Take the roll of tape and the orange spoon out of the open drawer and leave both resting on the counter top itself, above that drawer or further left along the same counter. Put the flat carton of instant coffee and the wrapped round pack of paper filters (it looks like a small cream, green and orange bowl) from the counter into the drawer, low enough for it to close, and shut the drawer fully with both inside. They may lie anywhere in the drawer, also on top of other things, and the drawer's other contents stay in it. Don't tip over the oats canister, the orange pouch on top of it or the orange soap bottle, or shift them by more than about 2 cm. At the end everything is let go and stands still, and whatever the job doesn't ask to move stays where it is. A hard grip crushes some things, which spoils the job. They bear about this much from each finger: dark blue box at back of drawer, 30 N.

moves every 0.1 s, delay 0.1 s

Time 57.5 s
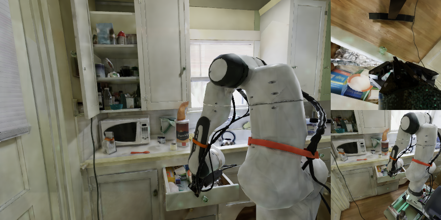C506 R539642404496600508416501447000e565480354

R486506585517518512500
R487506585517519512500
R487506585517519512500
R488506584517519511500
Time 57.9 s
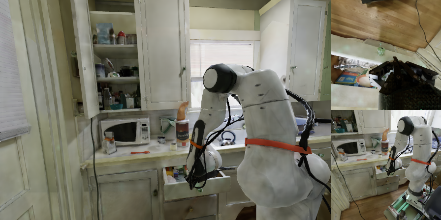C506 R536642423489596524407499462000e563485363

R489506581516518511500
R490506579516517510500
R492506571514514508500
R493507565511511506500
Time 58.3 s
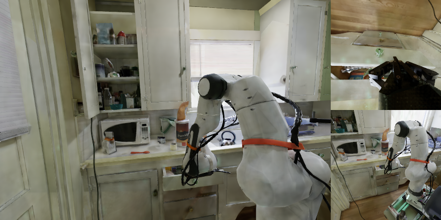C506 R534642441485591538403494478000e561492372

R494507559508508504500
R495507556506505503500
R496506550505503502500
R497507546504502501500
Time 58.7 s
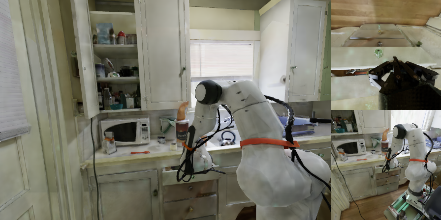C506 R532642454485588545402491484000e560496377

R498507540503502501500
R499507535
R499507531
R500507529
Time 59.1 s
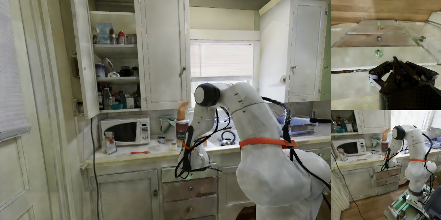C506 R531642462484587546402491485000e560499380

R501507524
R501507520
R502507516
R502507514
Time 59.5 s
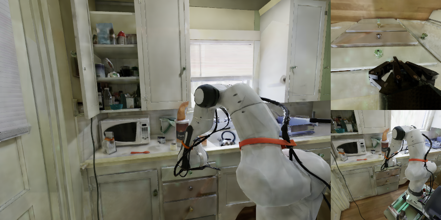C506 R530642465485587546402490485000e560500381

R502507513
R502507513
R502507512
R503506509
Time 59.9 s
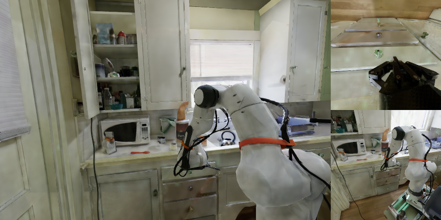C506 R530643466485587547402490485000e560501381

R502503509
R501500509
R500498508
R500497508
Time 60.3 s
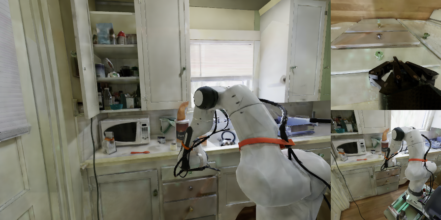C506 R531645467485588546401490486000e560502383

R500497508
R500497508
R500497508
R500497508
R500497508
R500497508
R502492493
R504488477
R507475456
R510464435
R510459427499499499540
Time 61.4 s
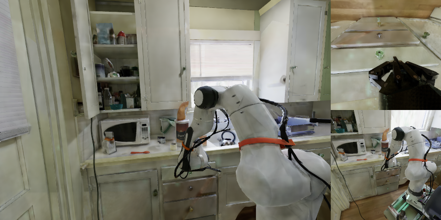C506 R531643465484586549401490486000e560500381

R510457427498499498540
R508466442498499498540
R506477456498499498540
R505488466498499499540
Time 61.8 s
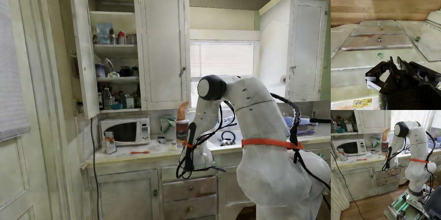C506 R532633453484585549402490486027e561492372

R505495473497499499540
R504498476497499499540
R504498477498499499537
R503497479498499499528
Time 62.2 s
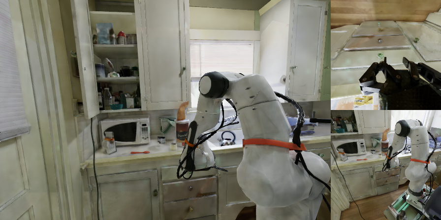C506 R533632450484586549402490485065e562489369

R502497484498500499518
R501498490499500499508
R500499495
hold
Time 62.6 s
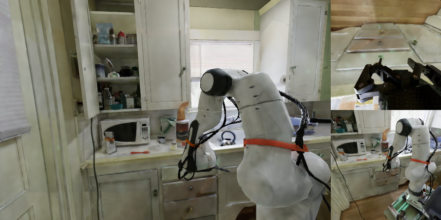C506 R534631445485586548402491485088e562487366

R500502502
R501502503
R501502504
R501502504
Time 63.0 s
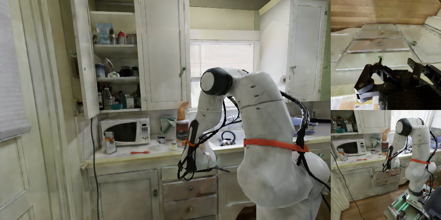C506 R534631444485587547402491485088e562487365

R500502504
R500502504
R499502503
R499502502
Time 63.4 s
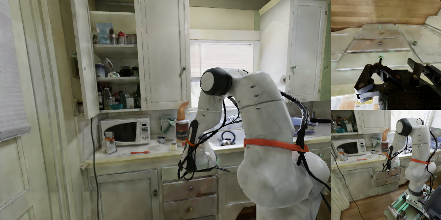C506 R534631445485587548401491485088e562487366

R499502501
R500503501
R500502500
hold
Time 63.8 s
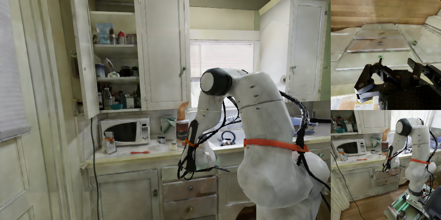C506 R534631445485587548401491485088e562487366

hold
hold
hold
hold
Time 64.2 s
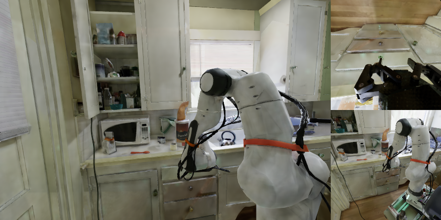C506 R534631445485587547401491485088e562487366

hold
hold
hold
hold
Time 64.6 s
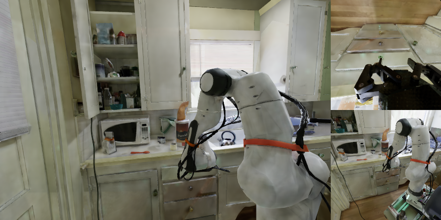C506 R534631445485587547401491485088e562487366

hold
hold
hold
hold
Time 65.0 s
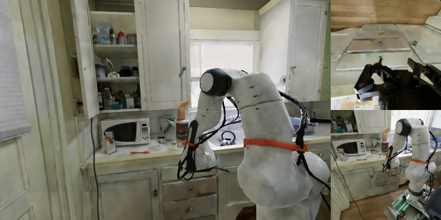C506 R534631445485587547401491485088e562487366

hold
hold
hold
hold
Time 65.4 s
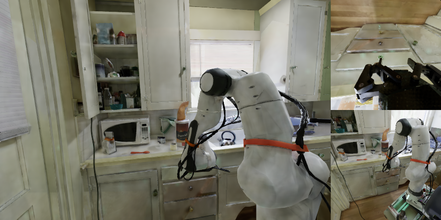C506 R534631445485587548401491485088e562487366

done
